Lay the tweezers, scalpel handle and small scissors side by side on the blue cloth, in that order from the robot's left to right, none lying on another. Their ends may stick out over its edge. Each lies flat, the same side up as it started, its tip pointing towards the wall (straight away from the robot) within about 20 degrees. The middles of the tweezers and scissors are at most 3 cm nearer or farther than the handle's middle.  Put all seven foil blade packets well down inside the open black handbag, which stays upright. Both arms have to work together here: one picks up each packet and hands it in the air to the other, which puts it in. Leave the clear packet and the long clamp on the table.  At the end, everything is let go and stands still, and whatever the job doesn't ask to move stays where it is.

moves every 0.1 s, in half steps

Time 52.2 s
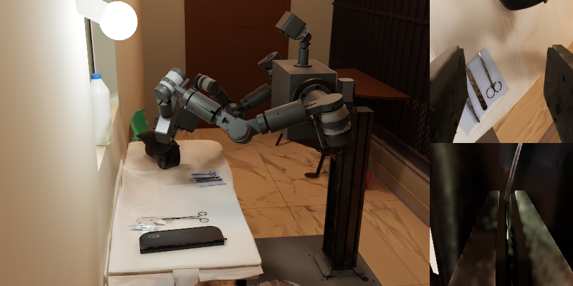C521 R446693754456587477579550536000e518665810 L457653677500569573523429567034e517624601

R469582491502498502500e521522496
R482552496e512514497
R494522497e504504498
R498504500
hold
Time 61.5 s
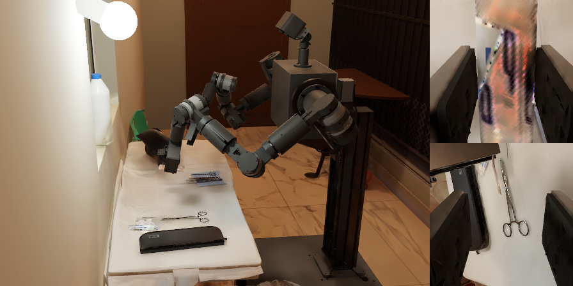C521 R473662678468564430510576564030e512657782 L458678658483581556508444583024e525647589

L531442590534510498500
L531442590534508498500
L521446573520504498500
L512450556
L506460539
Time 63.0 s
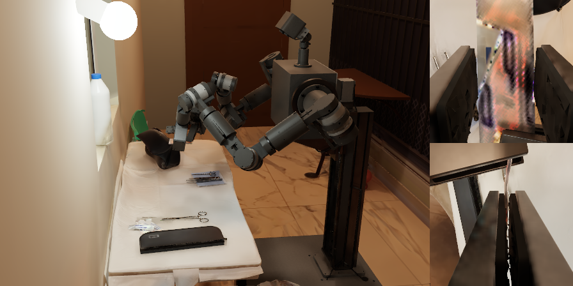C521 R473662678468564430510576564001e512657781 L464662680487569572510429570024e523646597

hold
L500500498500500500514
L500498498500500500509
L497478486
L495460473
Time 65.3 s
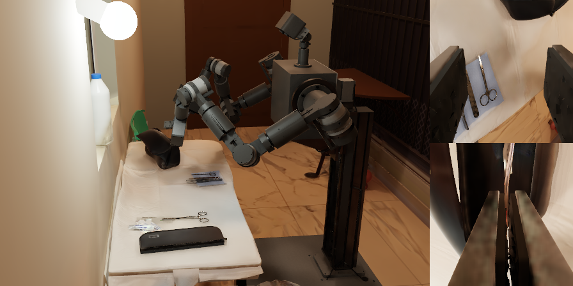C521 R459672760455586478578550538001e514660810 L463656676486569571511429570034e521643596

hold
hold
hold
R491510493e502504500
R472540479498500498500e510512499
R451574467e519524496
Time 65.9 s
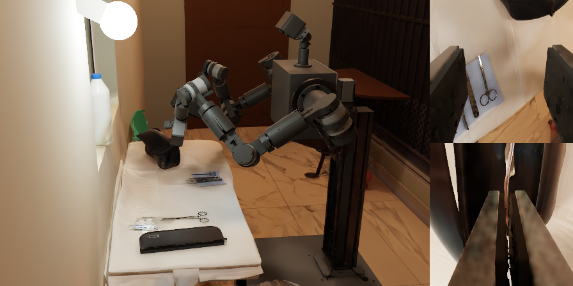C521 R455678757456587478578550537001e515662810 L463656676486569571511429570034e521643596

R439602466e524530497
R440612474e526530497
R453602485502500502500e524528497
R471568493e516518498
R490528497e506506499
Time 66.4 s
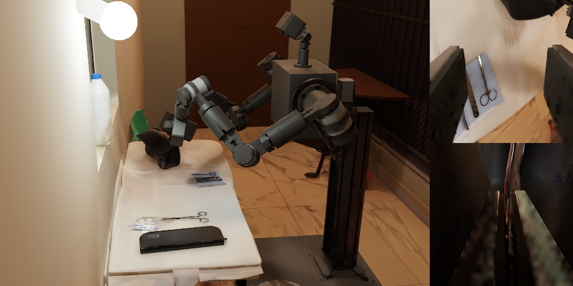C521 R444701753456587479578549538001e520668810 L463656676486569571511429570034e521643596

R498504498
hold
hold
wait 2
R500500500500500500514
R500500500500500500510
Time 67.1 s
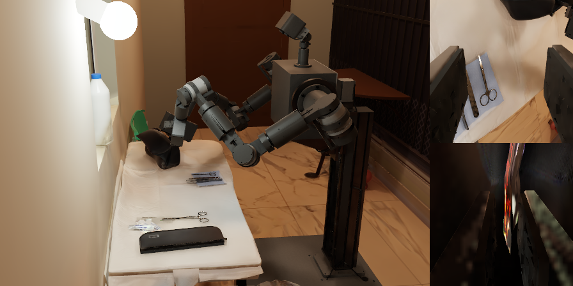C521 R444701753455587478578549538010e520668810 L463656676486569571511429570034e521643596

R502498502
hold
R521460510
R540422520
R546408525
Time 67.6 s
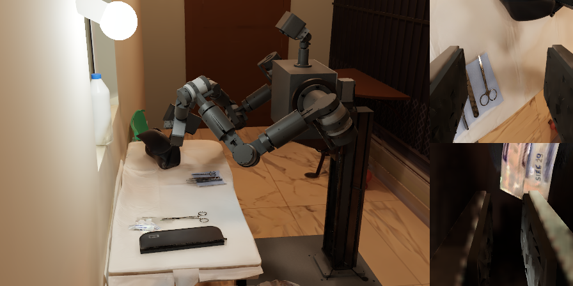C521 R449691755455587478578550538011e519666810 L463656676486569571511429570034e521643596

R546408523
R525446513
R506486505
hold
hold
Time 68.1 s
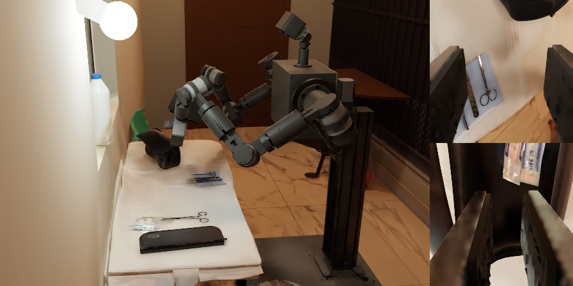C521 R454681757455587478578550538011e516663811 L463656676486569571511429570034e522642595

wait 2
L482520476491498505500e501498490
L441572411470494515500e503494468
L400622325443490526500e508488443
L387638249422490530500e514482427
L405622215417494526500e516478425
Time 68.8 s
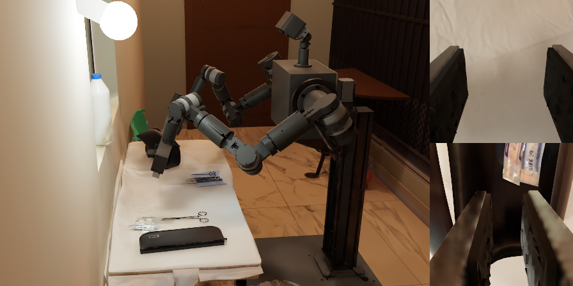C521 R454681757455587478578550538011e516663811 L444682635469589534517470594034e523640584

L437584236426498516500e517480435
L468544322451498509500e512486459
L490514427479498504500e506494483
L497502488
hold
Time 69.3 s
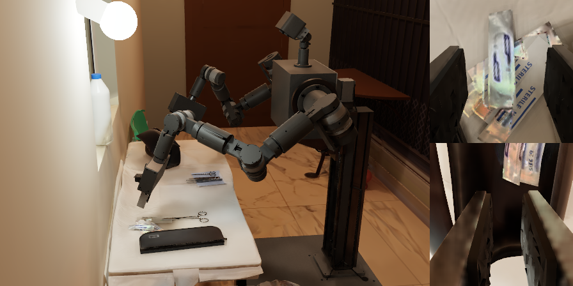C521 R454681757455587478578550538011e516663810 L438690605464593506517500599034e526638576

hold
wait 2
R499496476498494502500e497498490
R495484413493476507500e489494469
R497466339488452515500e482486442
R509446282483436524500e478480421
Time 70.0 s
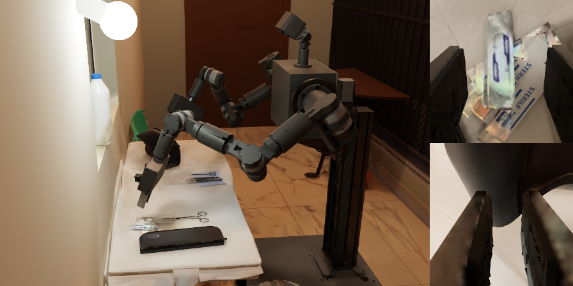C521 R453677734456581462562558552011e514661803 L438690605464593506517500599034e526638576

R530428254479430530500e481476410
R550418256479432530500e486470406
R563418283481440530500e491468413
R562430331483454526500e497474431
R543456400490472515500e500484458
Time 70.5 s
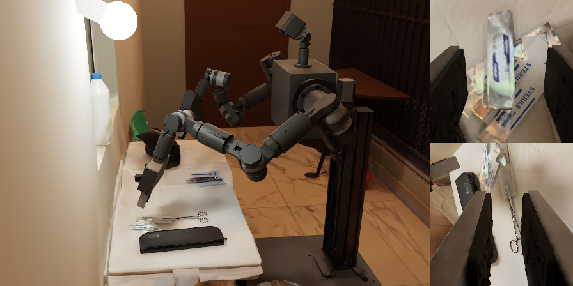C521 R466658680467562429513578562011e511655783 L438690605464593506517500599034e526638576

R518484462497490506500e500492482
R503496492
hold
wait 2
L496508502e498500504
L484532502502500498500e492502517
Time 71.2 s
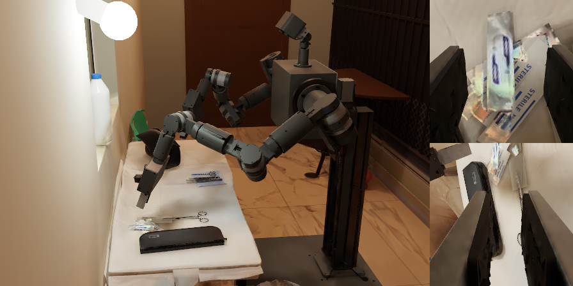C521 R467657677467561428510578562011e511654780 L437692605464593506517500599034e525638577

L472558503502500496500e487504533
L467574505e484504543
L474578503498500496500e485504545
L482568500e486502541
L490544501e491502525
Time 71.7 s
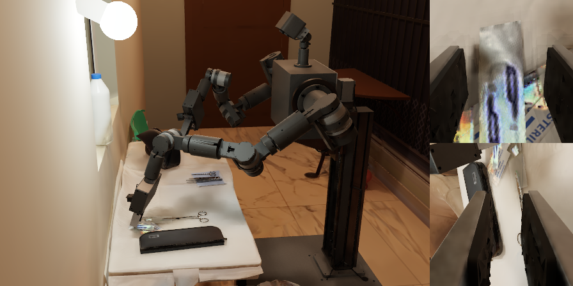C521 R467657677467561428510578562011e511654780 L430710605467594506517499599034e522639586

L496518502e497500512
hold
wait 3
L500502498
L500504498
hold
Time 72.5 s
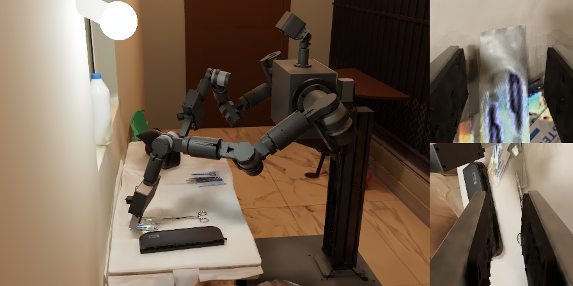C521 R467657677467561428510578562011e511654780 L430711605466594506517500599034e522639587

L500502500
L500504500
L500504500
L500506500
L500506500
L500506500
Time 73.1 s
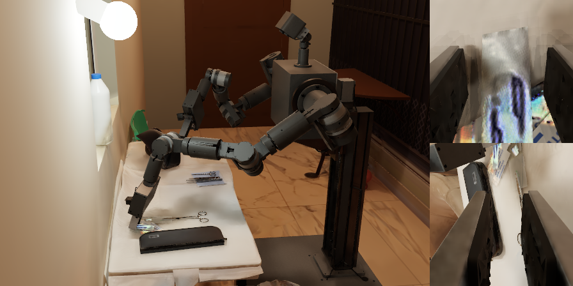C521 R467657677467561428510578562011e511654780 L430711605466594506517500599034e522639587

L500506500
L500506500
L500504500
L500500500
hold
L500500500
hold
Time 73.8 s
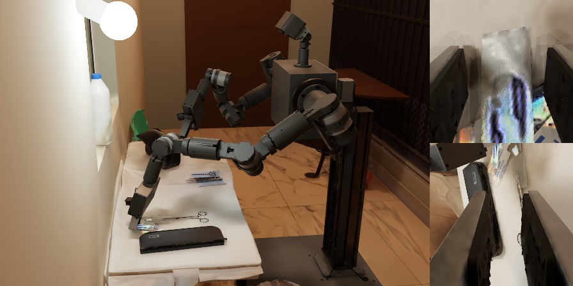C521 R467657677467561428510578562011e511654780 L429712605466594506517500599034e522639587

R500500500500500500519 L500498500500500500495
R500500500500500500519 L500498500500500500495
R500500500500500500506 L500498500500500500494
L500498500500500500494
L500500500500500500494
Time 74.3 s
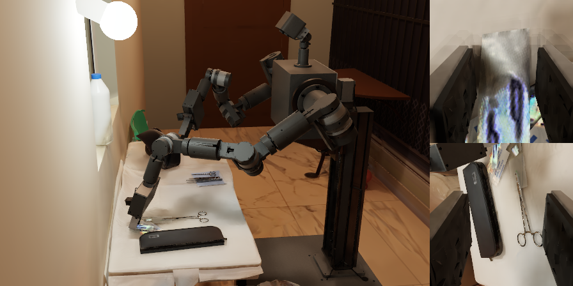C521 R467657677467561428510578562030e511654780 L429712605466594506517500599025e522639587

L500498500500500500494
L500498500500500500494
L500500500500500500494
L500500500500500500495
L500500500500500500495
L503474506500500500507
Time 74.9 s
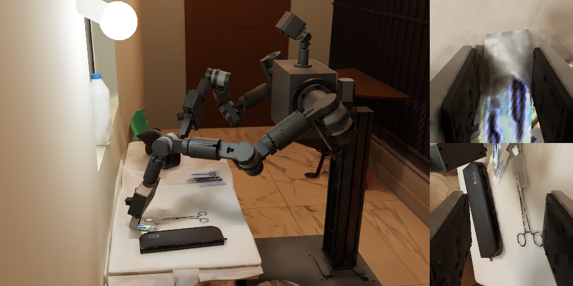C521 R467657677467561428510578562030e511654780 L430711606466594506517500599022e522639587

L505448511
L518442544512500497500
L530442576524500497500
L535444584529500495500
L535446584529500495500
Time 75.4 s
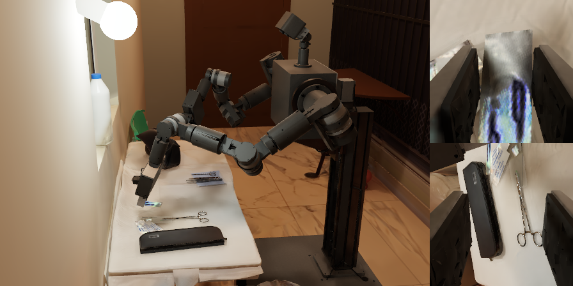C521 R467657677467561428510578562030e511654780 L436696622468592522517483597022e523639584

L537446584531500495500
L537444586531500495500
L535444584529500495500
L535444586529500495500
L537444586529500495500e502522518
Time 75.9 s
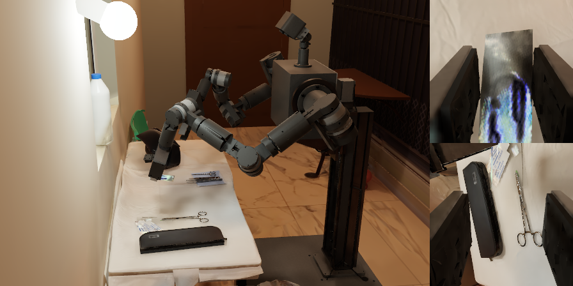C521 R467657677467561428510578562030e511654780 L445681644472584546515456589022e524642585

L537444586529500495500e502524522
L537444586531500495500
L535444586531500495500
L535444586529500493500
L537444586529500495500
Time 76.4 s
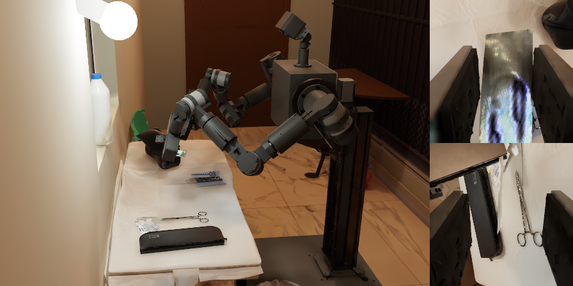C521 R467657677467561428510578562030e511654780 L455666667476570567511433574022e524647590

L525446571516502498500
L513450554
L506458539
L505470529
L503486514
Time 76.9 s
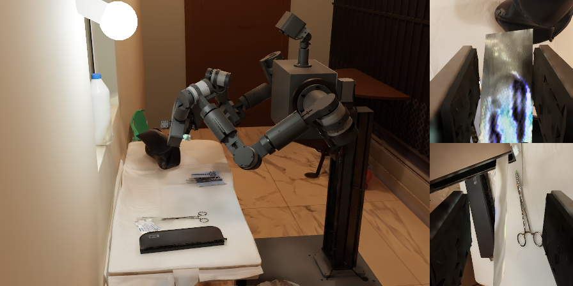C521 R467657677467561428510578562030e511654780 L458656679477567571511429570022e522645596

L500496504
hold
hold
hold
R500500500500500500470
R500500500500500500470
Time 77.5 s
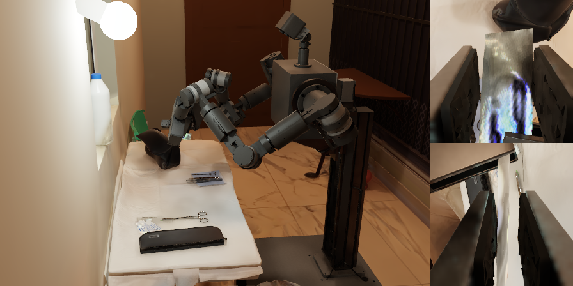C521 R467657677467561428510578561005e511654780 L458656679477567571511429570022e522645597

R500500500500500500492
hold
hold
hold
L500498500500500500514
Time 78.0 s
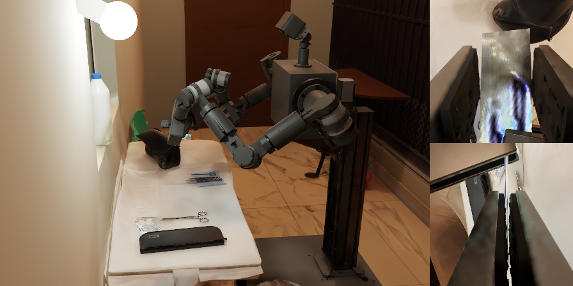C521 R467657677467561428510578561001e511654780 L458656679477567571511429570027e522644596

L500498500500500500511
L497480488
L497460474
L498470482
L499490494
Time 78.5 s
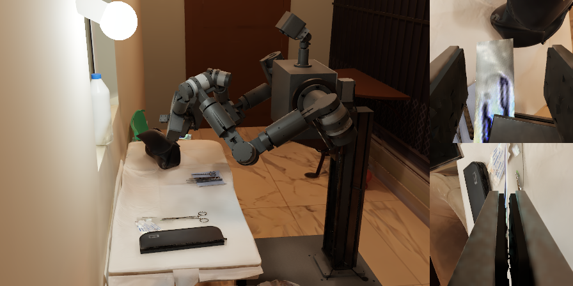C521 R467657677467561428510578561001e511654781 L457650675477567571511429570034e521641595

hold
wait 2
R494506517500504498500e499504508
R475520566505516488500e499510528
R456536630512532479500e497514550
R449546684517546474500e499518572
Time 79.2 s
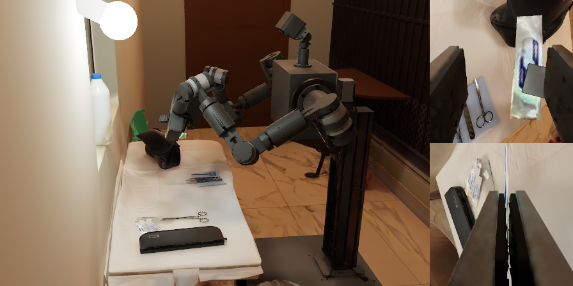C521 R461662696463568437528573563001e511656788 L457650675477567571511429570034e521640595

R453550722519558472500e503520585
R467548742519562474500e509520591
R485540742517562476500e515518590
R501530719516558480500e516512578
R512520672514548485500e514506562
